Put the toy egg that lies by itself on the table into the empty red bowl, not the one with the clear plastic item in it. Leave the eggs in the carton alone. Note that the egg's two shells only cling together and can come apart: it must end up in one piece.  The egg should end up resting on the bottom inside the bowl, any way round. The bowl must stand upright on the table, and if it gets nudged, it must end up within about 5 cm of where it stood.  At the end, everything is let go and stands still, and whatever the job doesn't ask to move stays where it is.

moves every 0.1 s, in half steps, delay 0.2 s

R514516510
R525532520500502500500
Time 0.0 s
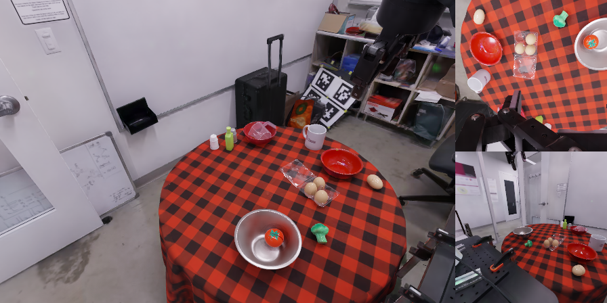C539 R562552355504596528422521441088e653478260

R551564543498506502500
R572586562499510504500
R589606577499512506500
R598616584499512506500
R600618584497512507500
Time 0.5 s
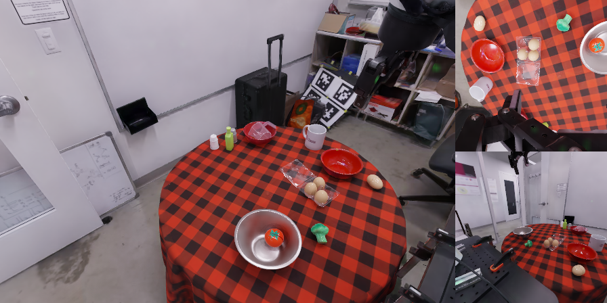C539 R569561359505596526419519444088e653478261

R598618582497514507500
R596618582497516507500
R594618583497516507500
R594620583497516507500
R594620585495516507500
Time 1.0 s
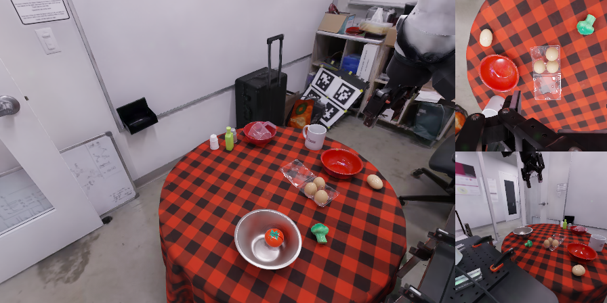C539 R587583373503597522412513454088e649477268

R594620585495518507500
R594622587495518507500
R592624587497518507500
R591626589495516507500
R587626592495516507500
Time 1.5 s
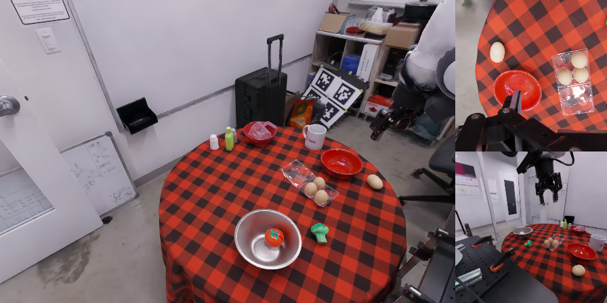C539 R603602385501598518407508464088e643475283

R585628594495516507500
R584634596497514507500
R584638596497512505500
R577646593498510502500
R569650591500506502500
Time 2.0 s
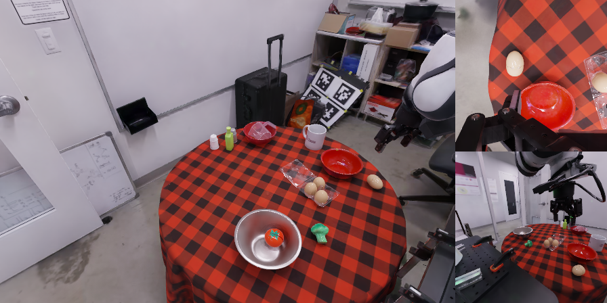C539 R622627398498599514403502477088e636481310

R549644580
R535638570
R516608554
R505582544
R497548535
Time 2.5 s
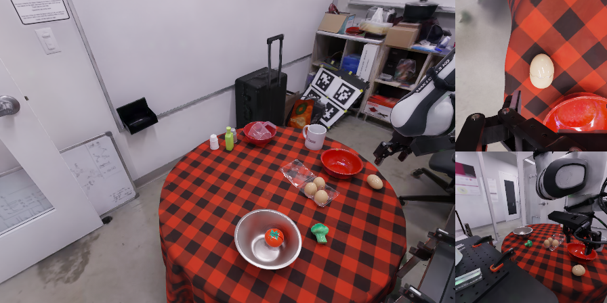C539 R634652409499599512402501481088e635496335

R496520529
R497504523
R499496518
R500494516
R500496514
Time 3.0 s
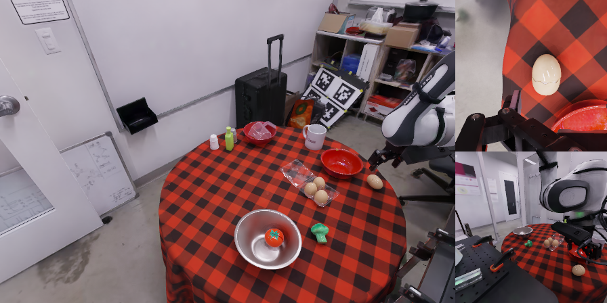C539 R634661412499599512402501481088e636504343

R502496510
R501498506
hold
hold
hold
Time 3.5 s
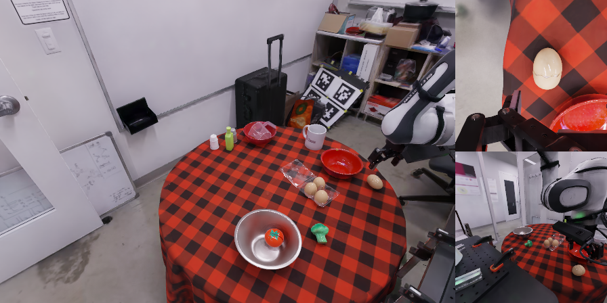C539 R634660414498599514402500480088e636504343

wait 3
R502524502
R505546505
R507580509
R508606515500498500500
R509604517
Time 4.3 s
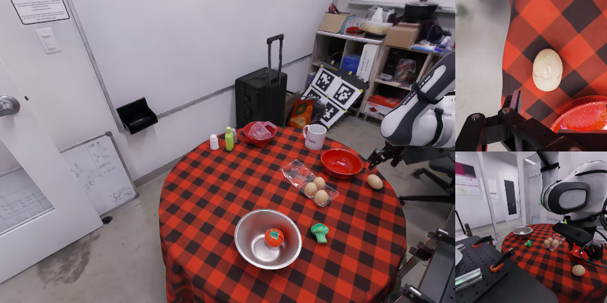C539 R634663414498599514402500480088e637506344

R507594519
R505572519
R503554520
R500532516
R500516512
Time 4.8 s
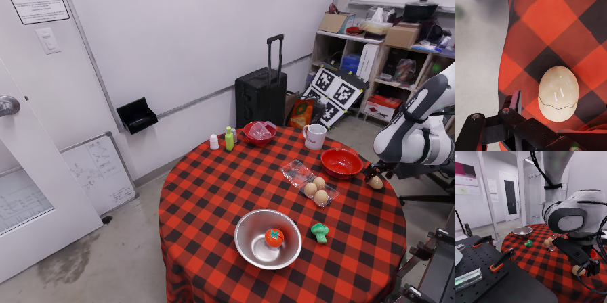C539 R636679415498599513402500480088e638518353

R500506510
R499500506
R499498506
hold
R500500500498498500460
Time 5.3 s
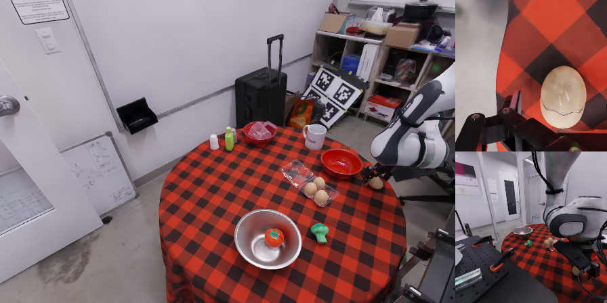C539 R636682416498599514402500480088e638522355

R500502498498498500460
R500502498498500500460
R500502498498500500460
R500502498498500500460
R500502498498502500460
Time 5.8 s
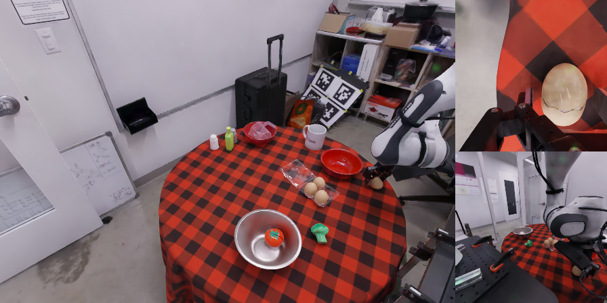C539 R636682417498599514402501479061e639522355

R499478494498502500460
R499456492498502500460
R497424490498502500460
R494394489498502500460
R488380488
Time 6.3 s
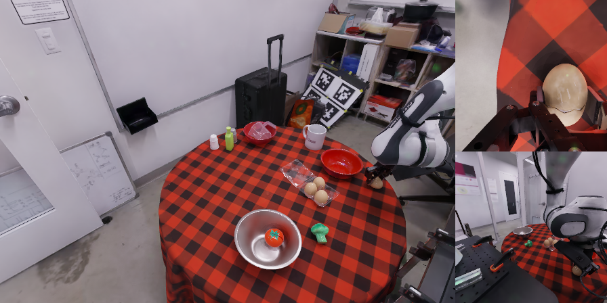C539 R636681418497599514402501479045e639521354

R482378487
R471394492
R465412499
R457436511
R453456521
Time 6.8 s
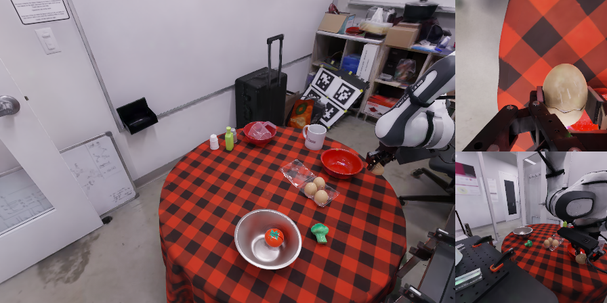C539 R633665421496599515402499478045e637510348

R435474548
R418486573
R410496587
R407510593
R427520576
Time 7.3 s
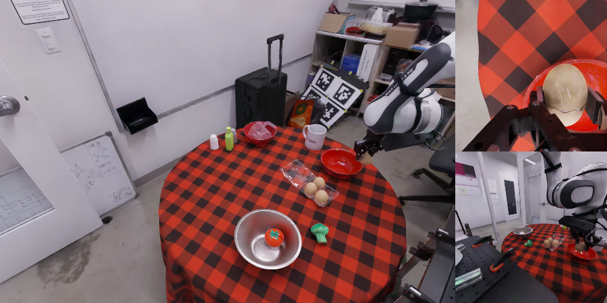C539 R621658428496599514403499478045e631508345

R447524563
R474520540
R491512524
R502504514
R503498506
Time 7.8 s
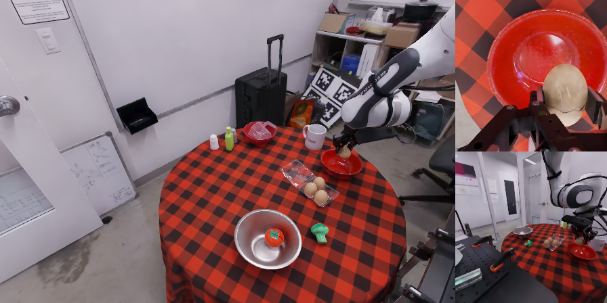C539 R608660439495599514402499478045e624515349

R501496504
R500494502
R498496500
hold
hold
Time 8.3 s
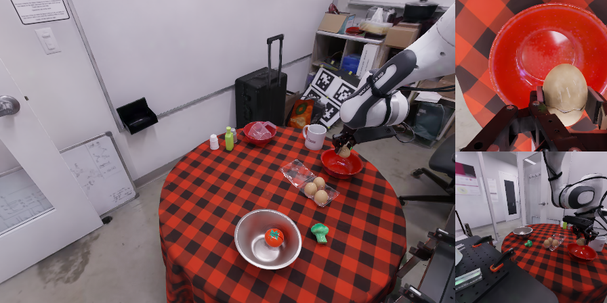C539 R608660440497599514402500479045e623516349

hold
hold
hold
hold
hold
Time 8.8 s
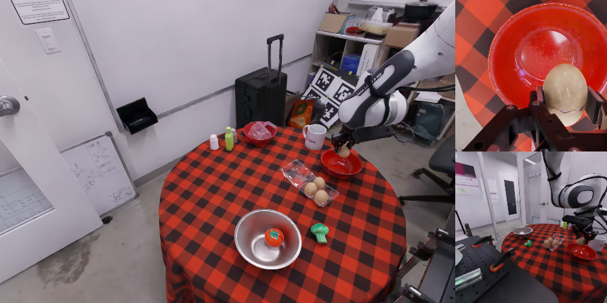C539 R608660440498599513402500480045e622517349

hold
R504528497
R508554499
R512586498
R513606504
R508598513
R501582518507498503490
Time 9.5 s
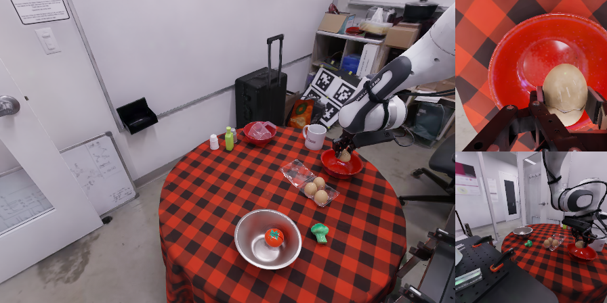C539 R610666438499599511402501480045e622520351

R493562521507498505490
R491546522507498505490
R489528520507498505490
R491516520507498505490
R491508518507498505490
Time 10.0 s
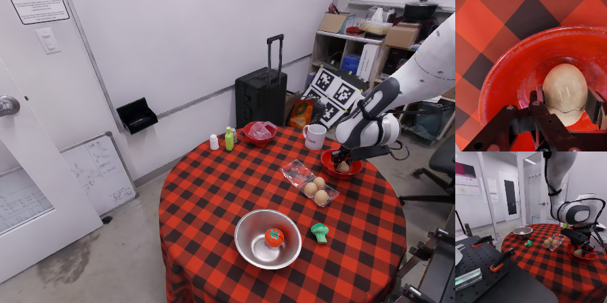C539 R611680438500599510402502480045e622530355

R492502515507498505490
R494502513507498505490
R494502511507498505490
R495502509505498503532
R499502504502496502532
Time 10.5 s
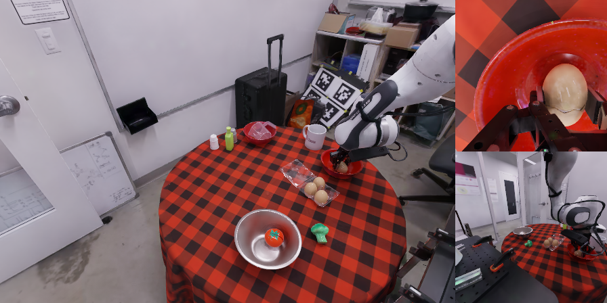C539 R611681439499599512402501481045e622531356

R498502502502496502532
R498500502502498500524
R500480500500498500515
R500462498500500500505
R500422498
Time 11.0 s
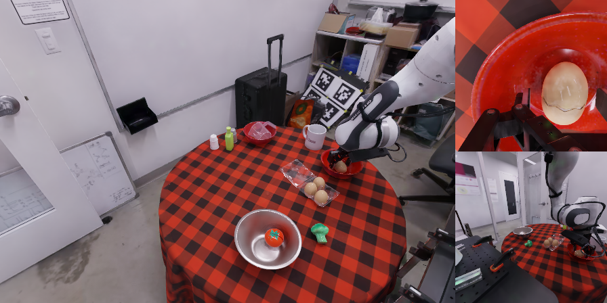C539 R610681440497599514402500480073e623531356

R501386496
R502360488496500499513
R506350473494500499513
R509372464491500497510
R512398458491502497500
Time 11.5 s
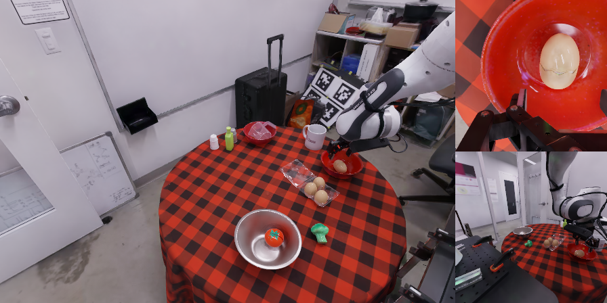C539 R609669445496598517402500479083e624525354

R513436455489502496500
R514466457489502496500
R514484461491502495500
R513490466491502495500
R512490470493502495500
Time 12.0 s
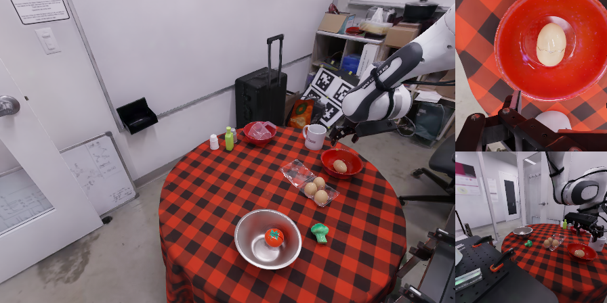C539 R609655444495598517402499478088e625514349

R510488474493502495500
R507486477493502497500
R504486483
R500490490
R499494496
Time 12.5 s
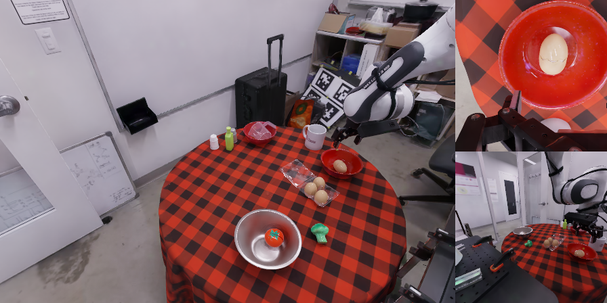C539 R610655441497599514403500478088e625513348

hold
R498504502
R498506502
R499506504
R499504504
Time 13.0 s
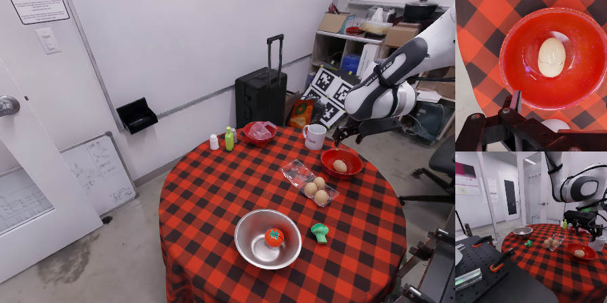C539 R610653440497599513402500479088e625511346

R499504504
R499504504
R499504504
R499504504
R499504504
R499504504
R499504504
R499504506
R499502506
R499502506
R499500504
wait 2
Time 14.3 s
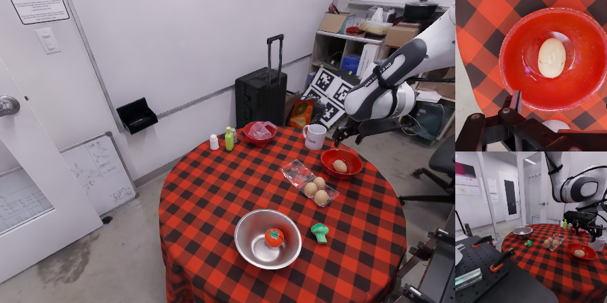C539 R610654440497599513402500479088e625512347

hold
hold
hold
hold
hold
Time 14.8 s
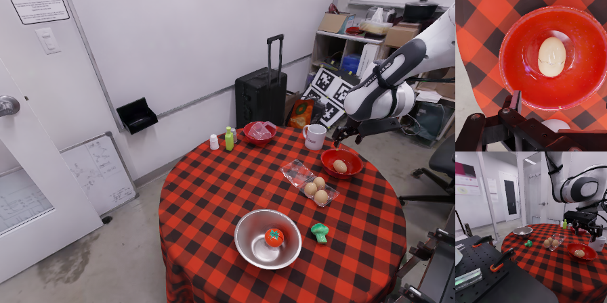C539 R610654440497599513402500479088e625512347

hold
hold
hold
hold
hold
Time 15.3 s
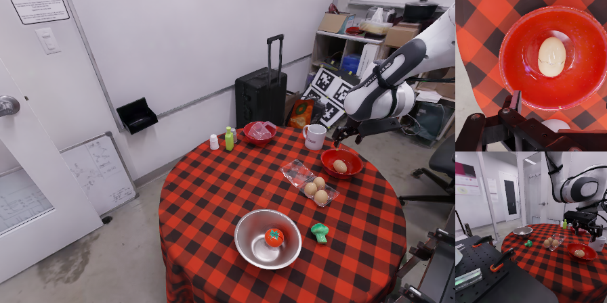C539 R610654440497599513402500479088e625512347

hold
hold
hold
hold
hold
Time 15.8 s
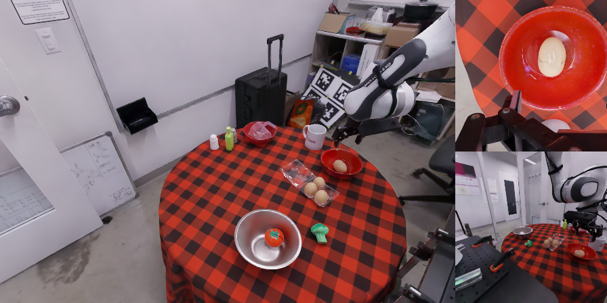C539 R610654440497599513402500479088e625512347

done
